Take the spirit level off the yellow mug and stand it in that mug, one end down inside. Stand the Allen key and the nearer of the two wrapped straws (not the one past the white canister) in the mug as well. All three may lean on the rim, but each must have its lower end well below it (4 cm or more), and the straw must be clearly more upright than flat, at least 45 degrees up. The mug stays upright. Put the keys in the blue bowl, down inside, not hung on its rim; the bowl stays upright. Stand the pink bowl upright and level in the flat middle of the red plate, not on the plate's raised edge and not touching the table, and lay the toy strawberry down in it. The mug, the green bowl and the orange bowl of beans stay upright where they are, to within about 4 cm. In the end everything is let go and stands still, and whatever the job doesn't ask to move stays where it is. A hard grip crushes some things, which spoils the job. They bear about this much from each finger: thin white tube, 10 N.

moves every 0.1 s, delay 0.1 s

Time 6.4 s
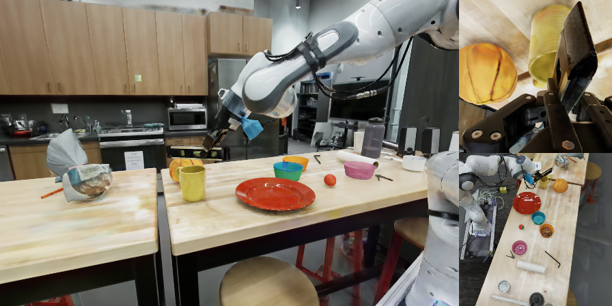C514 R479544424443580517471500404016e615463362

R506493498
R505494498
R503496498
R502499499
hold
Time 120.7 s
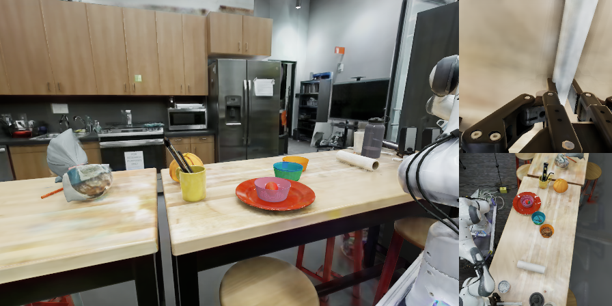C514 R731581503476590537417500445018e666486398

hold
hold
hold
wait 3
R500495500
R500490500
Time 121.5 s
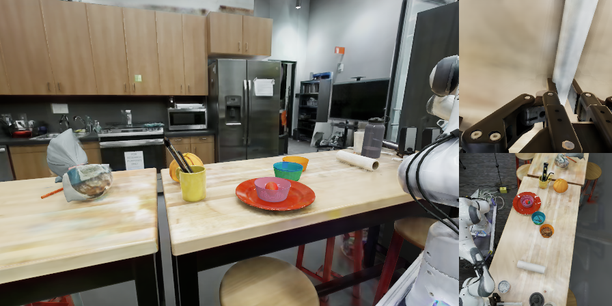C514 R731581503475589537416500445018e666486398

R496477498499502499500
R492465496497504498500
R478454490495508497500
R464446484492512496500
R451446476490513495500
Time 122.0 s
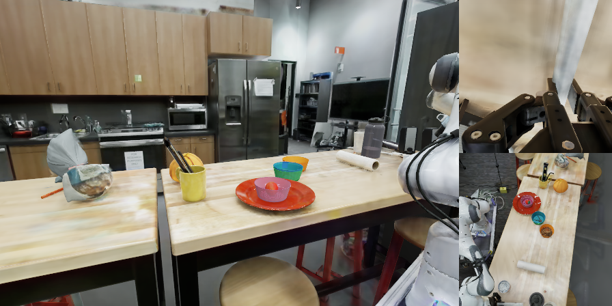C514 R729572505477589538415500448018e663484396

R441450469489513495500
R437454464489513496500
R437458461490514496500
R439460460490514496500
R440460460490514496500
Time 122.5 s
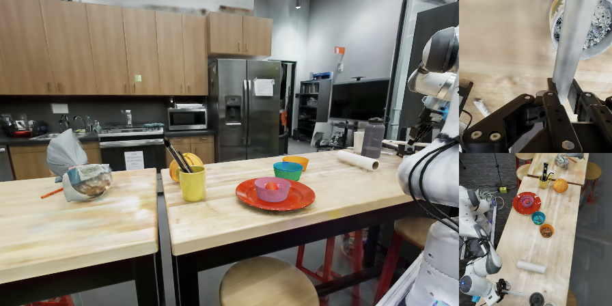C514 R709553502484593532408498461018e648472387

R442461462491513496500
R444462464492513496500
R455471468493510496500
R466480472494508496500
R482491477496506496500
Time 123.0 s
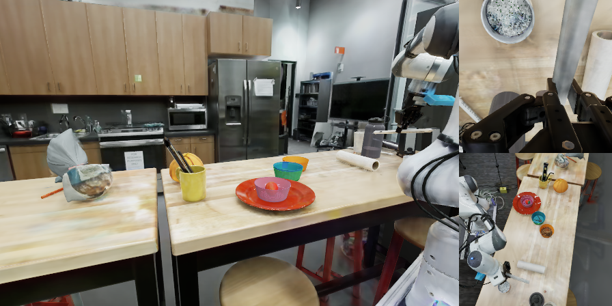C514 R688538494489596526404496473018e636465374

R493498482497505496500
R498502484497504496500
R500502486497503497500
R500501487498502497500
R500500488498502497500
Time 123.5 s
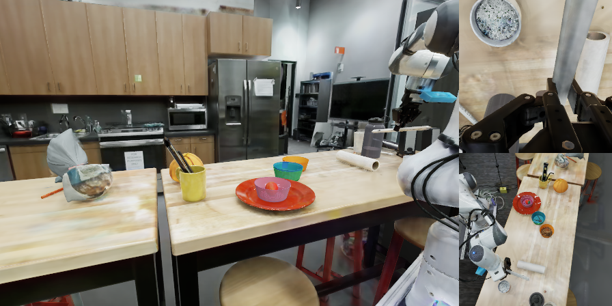C514 R685537492490597524403496476018e634464371

R499499489499502497500
R498498492
R498498495
hold
R502501501
